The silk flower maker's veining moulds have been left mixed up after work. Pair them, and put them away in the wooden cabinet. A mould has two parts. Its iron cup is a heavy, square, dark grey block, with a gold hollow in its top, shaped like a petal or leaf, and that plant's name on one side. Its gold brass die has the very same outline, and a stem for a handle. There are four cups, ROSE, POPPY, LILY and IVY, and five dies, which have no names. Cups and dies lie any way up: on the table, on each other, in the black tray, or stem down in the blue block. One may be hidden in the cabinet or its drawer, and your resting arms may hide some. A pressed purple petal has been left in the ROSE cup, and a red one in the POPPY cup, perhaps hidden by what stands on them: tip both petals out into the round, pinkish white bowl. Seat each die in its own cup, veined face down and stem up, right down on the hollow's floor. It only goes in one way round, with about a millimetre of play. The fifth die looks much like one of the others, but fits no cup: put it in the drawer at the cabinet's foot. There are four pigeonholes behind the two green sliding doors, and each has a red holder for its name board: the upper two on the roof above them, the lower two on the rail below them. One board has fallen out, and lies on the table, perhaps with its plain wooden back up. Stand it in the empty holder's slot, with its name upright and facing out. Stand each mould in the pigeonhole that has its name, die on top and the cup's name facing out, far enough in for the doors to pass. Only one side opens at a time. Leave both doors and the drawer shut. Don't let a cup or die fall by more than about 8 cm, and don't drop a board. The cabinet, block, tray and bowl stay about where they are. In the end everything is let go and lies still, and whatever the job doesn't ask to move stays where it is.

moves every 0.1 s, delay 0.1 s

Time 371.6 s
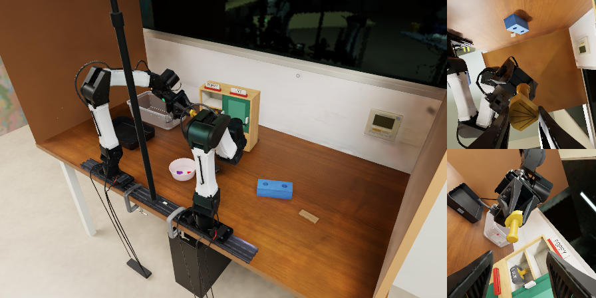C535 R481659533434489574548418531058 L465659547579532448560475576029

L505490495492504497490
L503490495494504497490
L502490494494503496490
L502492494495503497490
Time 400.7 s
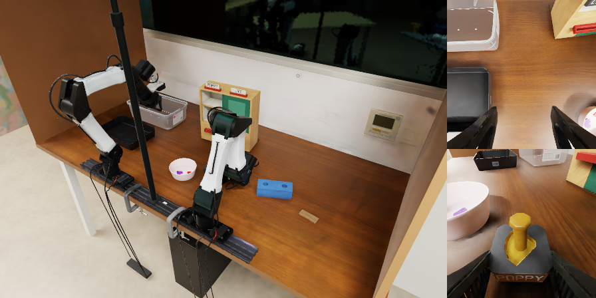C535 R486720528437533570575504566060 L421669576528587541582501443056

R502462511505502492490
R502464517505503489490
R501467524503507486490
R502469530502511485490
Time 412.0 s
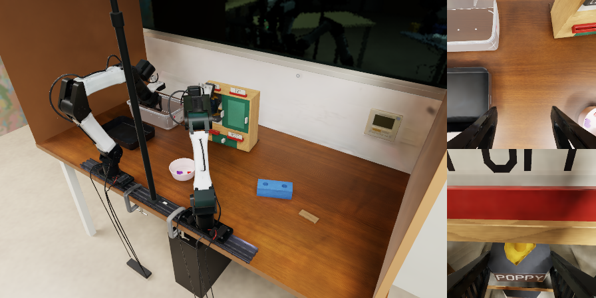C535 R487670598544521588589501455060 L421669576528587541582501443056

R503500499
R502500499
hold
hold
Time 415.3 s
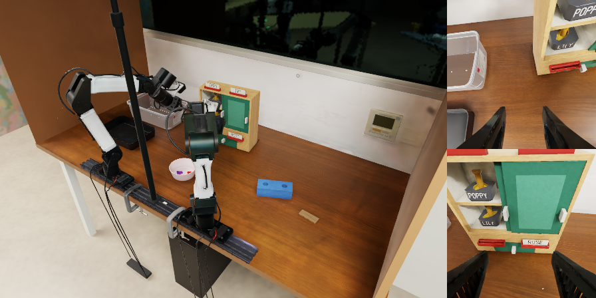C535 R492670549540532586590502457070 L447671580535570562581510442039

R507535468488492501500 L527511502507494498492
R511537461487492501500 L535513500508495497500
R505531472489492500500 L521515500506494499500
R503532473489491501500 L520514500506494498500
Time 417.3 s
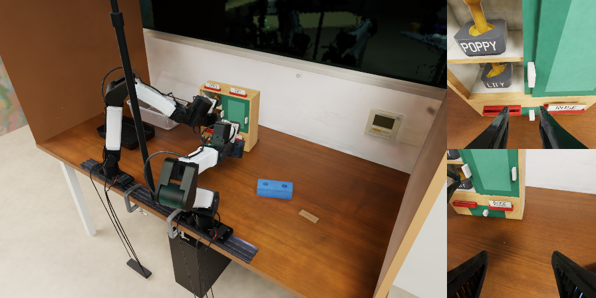C535 R509679516533543584593500463070 L489680573544540580587502451031

R492529495492496502500 L512501501502498498500
R492528496492496502500 L511501502501498498500
R493521497494496502500 L507500502
R495513499496497501500 L505499502
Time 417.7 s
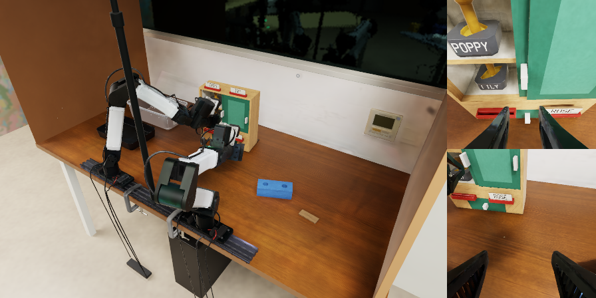C535 R508683515532546583594500465070 L491680572544539581587502451031

R496508500497498501500 L504499502
R498504500 L505499502
R499502500 L504499502
L503500501
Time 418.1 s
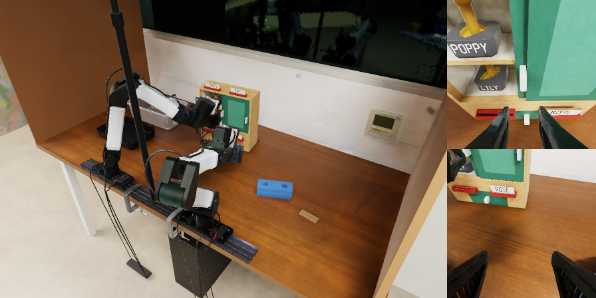C535 R507686515529550582594499466070 L492680573544538581588501452031

hold
hold
hold
hold
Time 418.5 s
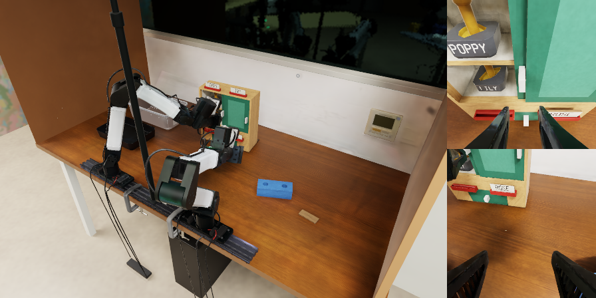C535 R507686515529550582594500467070 L492680573543538582588501453031

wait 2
L503500508
L505499515
L506500519
L506501521
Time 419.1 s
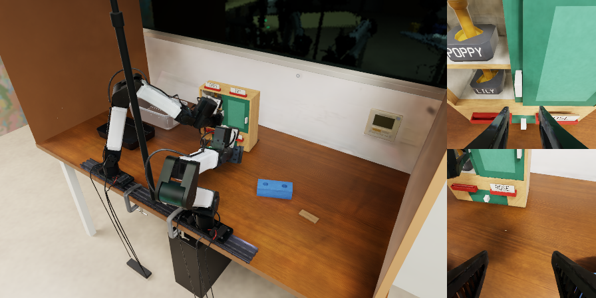C535 R507686515529550581594500467070 L494680574544537582588500453031

L506502520
L507502518
L504502513500502501486
L502502508500502501486
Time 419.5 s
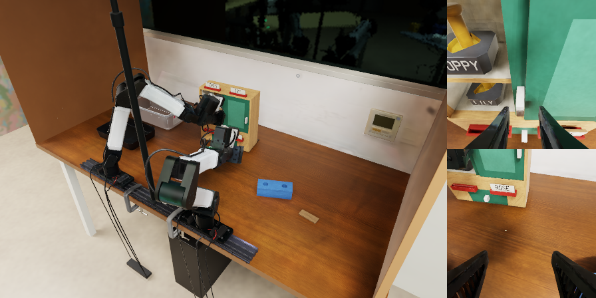C535 R507686515529550581594500467070 L496679579543537582589499454028

L500502505500502502493
L499502505
L499502505
L499502505
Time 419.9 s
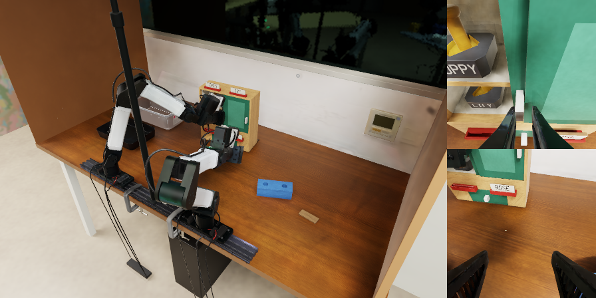C535 R507686515529550581594500467070 L496679580543537582589499454018

L488502510
L477502514
L464503517
L456501519
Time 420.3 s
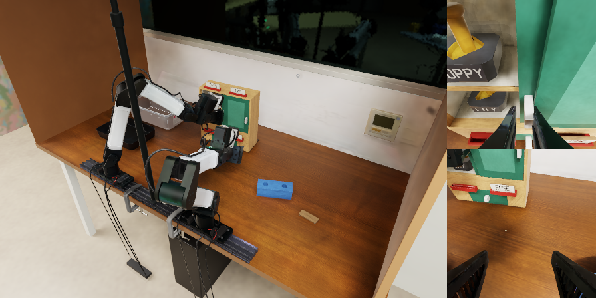C535 R507686515529550581594500467070 L494681583544537582588499453018

L463497515
L467496512
L469496510
L468496510
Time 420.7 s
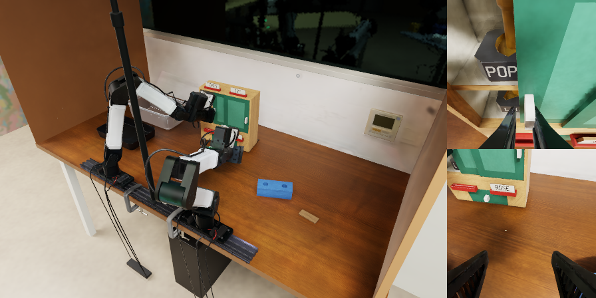C535 R507686515529550581594500467070 L484681589544538582588500453018

L475496506
L479496504
L480496503
L479496504
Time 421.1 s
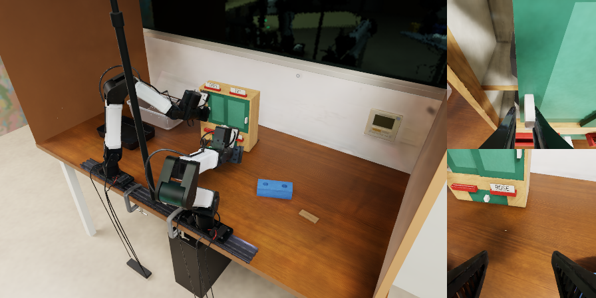C535 R507686515529550581594500467070 L478682593544538581588500452018

L481496503
L483496502
L483495502
L482496502
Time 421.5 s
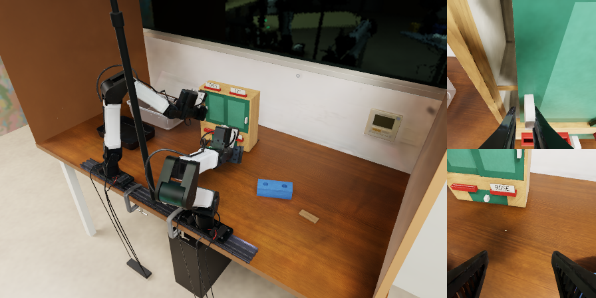C535 R507686515529550581594500467070 L475682594545538581588500452018

L482496502
L485496501
L487496499
L489496498
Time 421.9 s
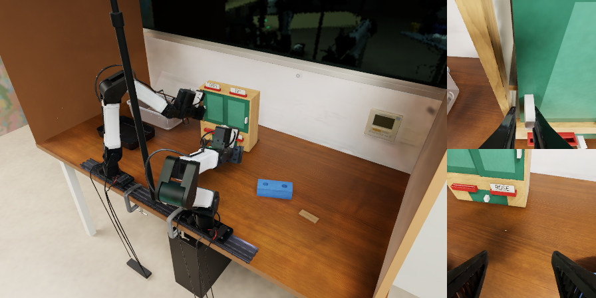C535 R507686515529550581594500467070 L473682595545538581588500452018

L489495498
L489496498
L489496498
L491496500
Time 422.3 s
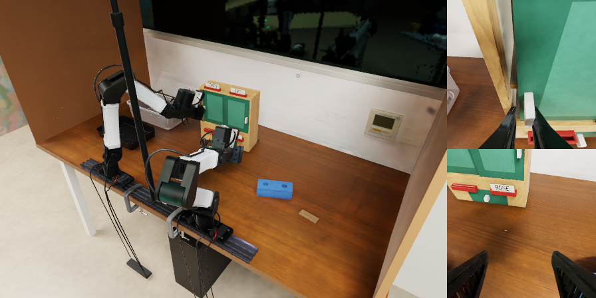C535 R507686515529550581594500467070 L472681595545538581587500451018

L495497500
L497498500
L498499500
hold
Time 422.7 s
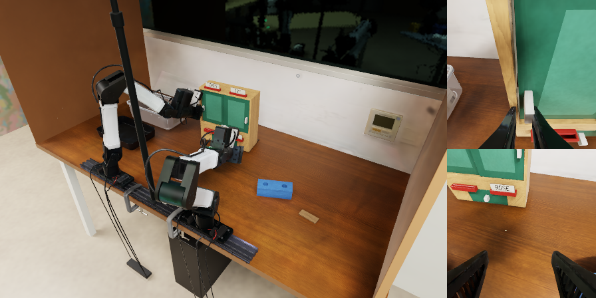C535 R507686515529550581594500467070 L471681595545538581588500452018

hold
hold
hold
hold
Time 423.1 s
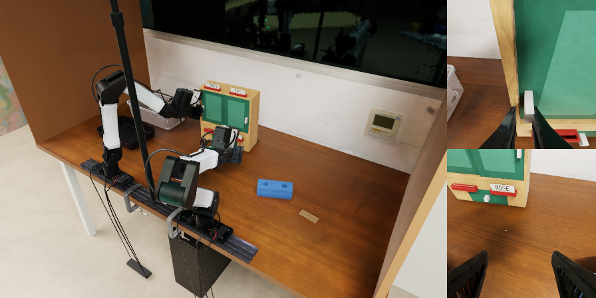C535 R507686515529550581594500467070 L471681595544538581588500452018

hold
R504501498500502502500 L498500493500500500507
R507502495500505503500 L497500485500500500507
R515505490499510506500 L494500479
R522506485499514509500 L493501477
R529506480499518512500 L497502483
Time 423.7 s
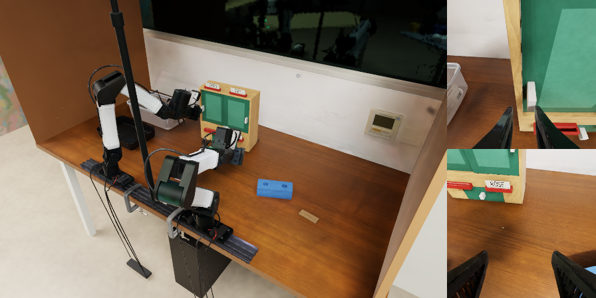C535 R509688513532553578592502462070 L468680592543537582589501453024

R533504479499519514500 L502503489
R534503478500520514500 L505505493
R534503479501519514500 L505506493
R521503486501513511500 L506505492498503500500
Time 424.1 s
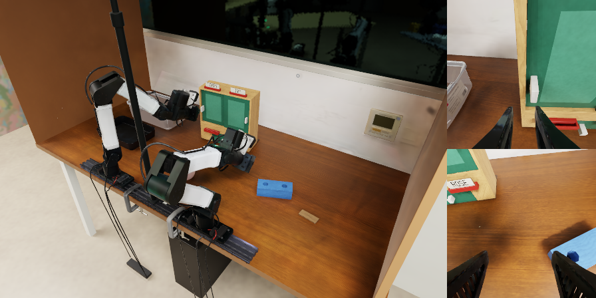C535 R521690504542560568580511441070 L466679590542536583589501455024

R521503486501512511500 L505505494
R525504483500514512500 L504504496
R523502486501512509500 L503503497
R523503485501513509500 L503503498
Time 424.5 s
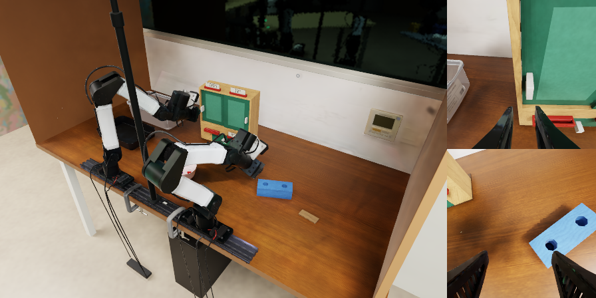C535 R529693498544568559568518429070 L467679589543537583589501454024

R527505481500514511500 L502502498
R523504485500512509500 L502502499
R524503484500513509500 L501502500
R527504481500515510500
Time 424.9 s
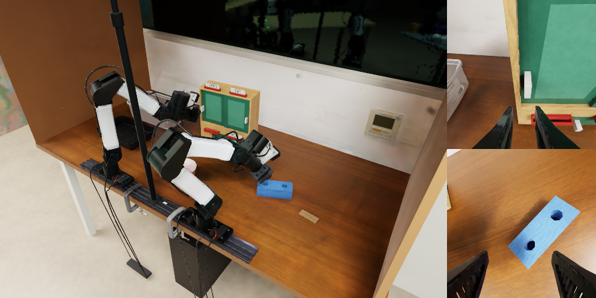C535 R537695492545573551554522419070 L467680588543537582588500453024

R524503484500513509500
R524504483500514509500
R527505480500516510500
R524504483500514508500
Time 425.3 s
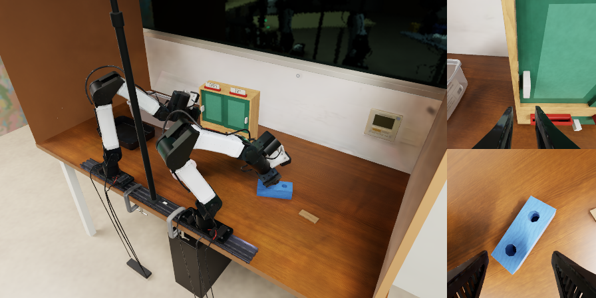C535 R546697486544579542539525411070 L467680588544537582588500453024

R525506482499515509500
R528507479499517511500
R523505482499514508500
R523506481499515508500
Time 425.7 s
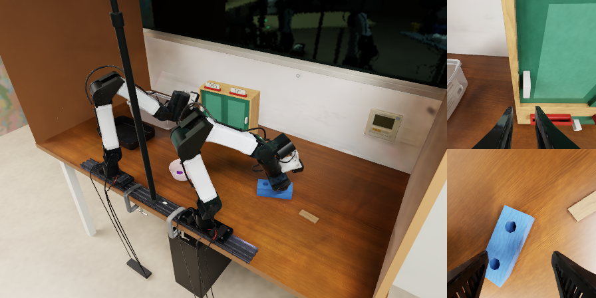C535 R554699480541585534522527406070 L467680588544537582588500453024

R526507478498518510500
R532510474497522512500
R532511473496523513500
R530511474496524513500
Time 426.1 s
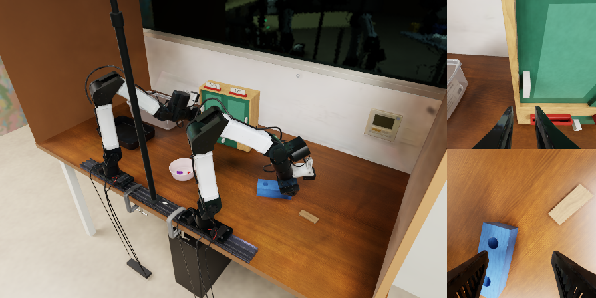C535 R562701474534590526502526404070 L467680588544537582588500453024

R529511474495524512500
R526512475495525512500
R523512477495525512500
R516509482496519508500
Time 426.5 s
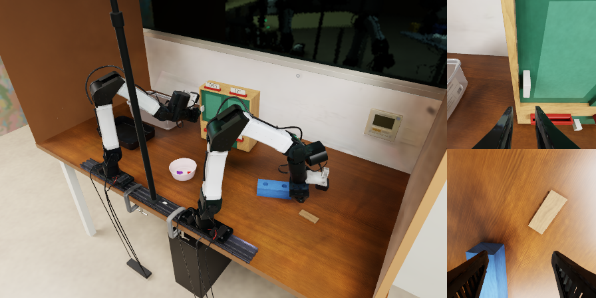C535 R571704468524596515477520405070 L467680588544537582588500453024

R514510484496518507500
R511510484496518508500
R511511485496517508500
R509512486496517508500
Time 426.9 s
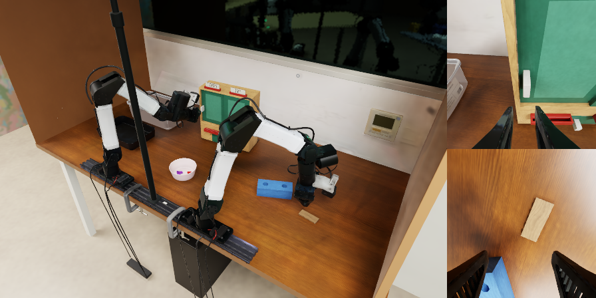C535 R575707465516598509460515409070 L467680588544537582588500453024

R507511488496516508500
R506511488496515507500
R505509489497513505500
R504510489497513506500
